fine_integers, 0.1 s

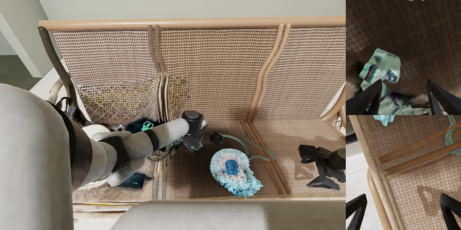R 346 -417 114, 8 29 -95, 96 -28 0, 89. L 504 -27 60, -1 -1 -100, -92 40 0, 55. Base. Camera 64 57 697, 70 1 -71, 1 -100 -1
34556,-41684,11370,-23435,-17635,-3662,8874,50360,-2711,6006,17188,-26150,88,5468,0,0,0

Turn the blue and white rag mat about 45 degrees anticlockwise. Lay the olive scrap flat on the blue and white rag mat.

34579,-41707,11386,-23429,-17644,-3676,8944,50423,-2858,6184,17211,-26149,158,5558,-1,0,-5
